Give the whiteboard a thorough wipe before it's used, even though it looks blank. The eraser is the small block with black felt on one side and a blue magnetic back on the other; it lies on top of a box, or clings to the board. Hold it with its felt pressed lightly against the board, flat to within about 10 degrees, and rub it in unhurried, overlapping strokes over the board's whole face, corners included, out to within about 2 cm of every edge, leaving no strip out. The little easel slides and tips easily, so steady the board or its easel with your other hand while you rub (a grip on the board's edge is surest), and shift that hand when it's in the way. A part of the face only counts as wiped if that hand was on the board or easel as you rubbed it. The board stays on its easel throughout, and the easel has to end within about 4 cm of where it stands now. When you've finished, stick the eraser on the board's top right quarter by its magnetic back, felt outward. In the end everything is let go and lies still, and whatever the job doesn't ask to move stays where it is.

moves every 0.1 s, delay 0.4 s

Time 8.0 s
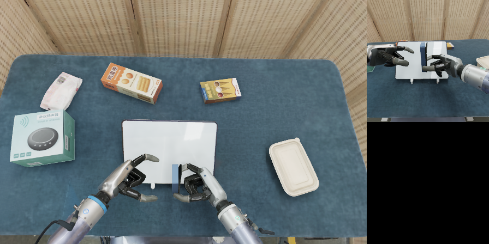C567 R506675272402479505500526597054e593644183 L490667274598517495500526597097e395607229

L512499500499499500493
L510500500499499500493
L509500500
L507500500
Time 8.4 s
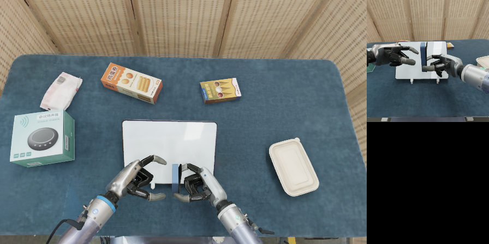C567 R506675272402479505500526597054e593644183 L495667274598518495500525597084e398610233

L506500500
L506500500
L507500500
L504500501500500500469
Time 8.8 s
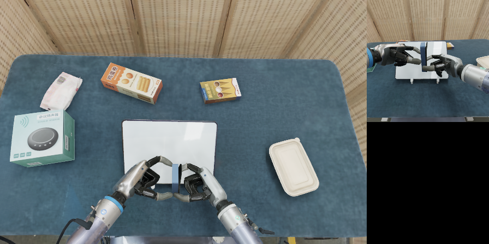C567 R506675272402479505500526597054e593644183 L500667274598518495500526596078e402612236

L501500501500500500469
L499501501500500500491
L499501501500500500495
L499501500500500500495
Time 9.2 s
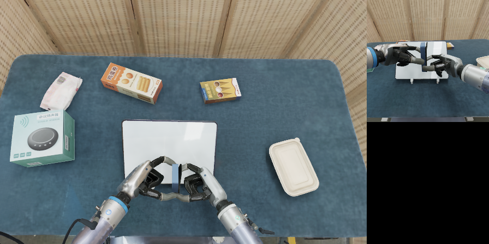C567 R506675272402479505500526597054e593644183 L502667274598518495500526596067e404614237

L499500500500500500495
L499500501500500500505
hold
hold
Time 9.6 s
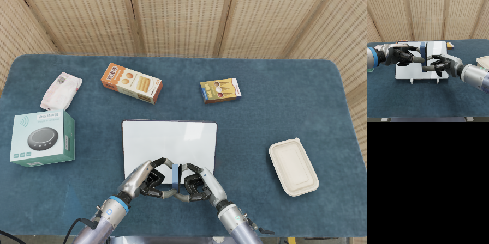C567 R506675272402479506500526597054e593644183 L502667274598517495500526596053e404614237

hold
R500500500500500500524
R500500500500500500524
R500500500500500500512
R500500500500500500505
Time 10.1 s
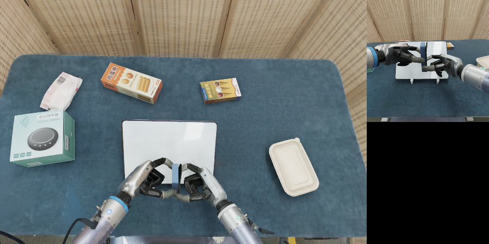C567 R506675272402479505500526597054e593644183 L502667274598517495500526596053e404614237

hold
hold
R500500500500500500513
R500500500500500500513
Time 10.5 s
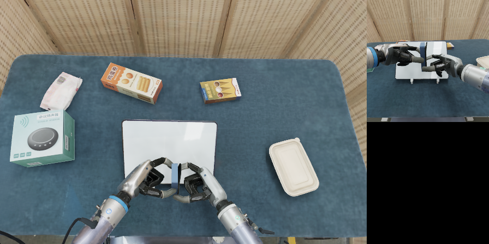C567 R506675272402479505500526597067e593644183 L502667274598517495500526596053e404614237

R500500500500500500508
hold
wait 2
R506500500500500500518
R512500500500500500518
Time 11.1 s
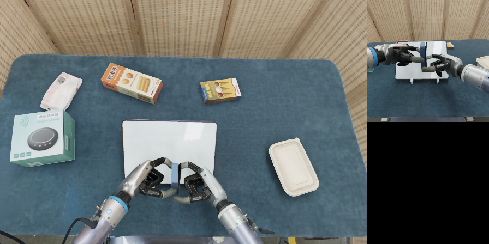C567 R506675272402479505500526597077e593644183 L502667274598517495500526596053e404614237

R525501501498501499510
R536501501496501499500
R548502506492500498500 L500500501503501502500
R554502508489499498500 L500500502505503504500
R555507516485499496500 L500500506509505508500
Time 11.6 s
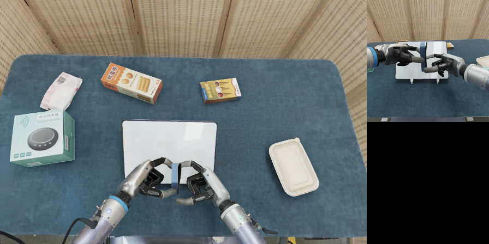C567 R509675272402478505500526597091e597641183 L502667274598517495500526596053e404614237

R553513521481499496500 L500500509513507512500
R540520529480498496500 L500498511516509514500
R530526536478497496500 L500498512519511516500
R512525536481496498500 L499498513520512517500
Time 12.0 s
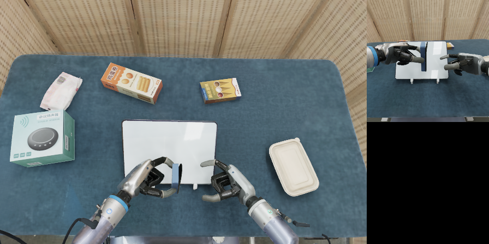C567 R528676275402480509500540592092e611625192 L502667275597522493502521598053e404613238

R502522535484495498500 L500498513519511517500
R493518521488495499500 L500498513519511517500
R490512512494495499500e473508523 L500497512519511516500
R494507503497498500500e490508507 L500498512520511517500
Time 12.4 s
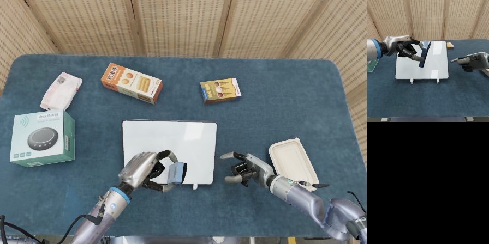C567 R544686287402487513501567574092e613602222 L502667279589545488514499599053e407608243

R498503499 L500498512520512517500
L500497513519512516500
L500498513519511517500
L501499511519511517500
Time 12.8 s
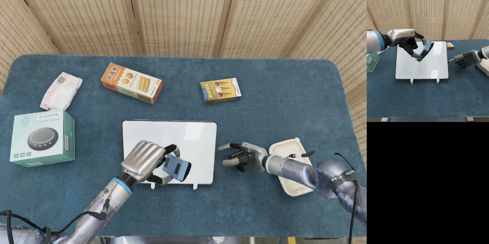C567 R543692296401490511499577563092e598600240 L502666284572569491533477592053e411603247

L501498511519512517500
L500498513520512517500
L500499513519512517500
L500500512519511517500
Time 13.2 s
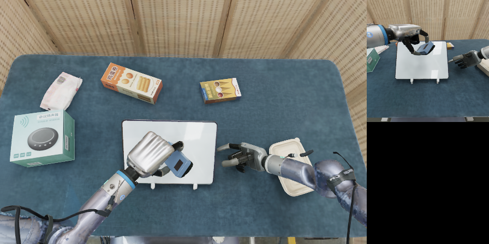C567 R543692296401490511499577563092e598600240 L502666289552585503555464576053e415597251

L500500513519511517500
L501500512519512517500
L501500513519512517500
L501501513519512517500
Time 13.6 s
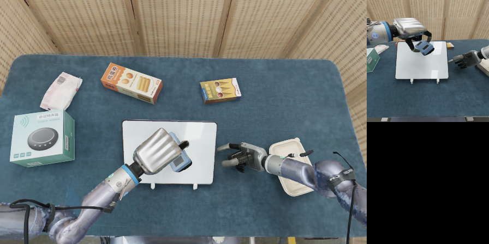C567 R543692296401490511499577563092e598600240 L502665294531593522575462554053e420593254

L500502514519511517500
L500503514519511517500
L501503513519512517500
L501503511516511515500
